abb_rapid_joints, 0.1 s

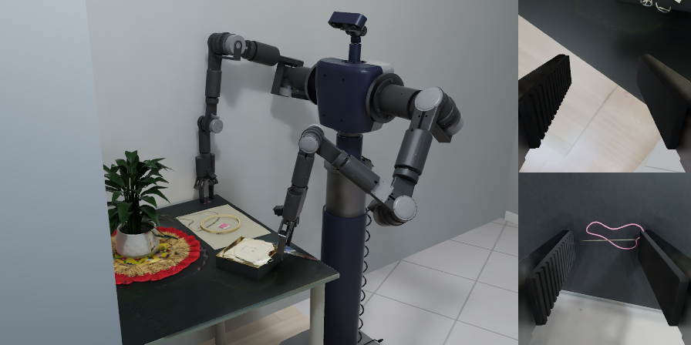R joints 16 96 -88 -98 -2 -8 85, 397 -433 15, 0 1 -100, 97 25 1, 46. L joints -129 -75 126 -105 -42 113 7, 533 303 151, 11 -17 -98, -83 -56 1, 47. Camera 1374 1420 893, -52 -78 -34, -83 56 0
T_ROB_R: MoveAbsJ [15.8,96.4,-87.7,-97.8,-2.2,-7.7,84.6], vmax, fine, tool0;
T_ROB_R: g_MoveTo 45.6;
T_ROB_L: MoveAbsJ [-129.0,-75.1,125.9,-104.8,-42.4,113.2,6.8], vmax, fine, tool0;
T_ROB_L: g_MoveTo 46.7;

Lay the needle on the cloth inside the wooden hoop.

T_ROB_R: MoveAbsJ [15.5,96.5,-87.7,-97.7,-2.4,-7.5,84.5], vmax, fine, tool0;
T_ROB_R: g_MoveTo 47.3;
T_ROB_L: g_MoveTo 48.0;
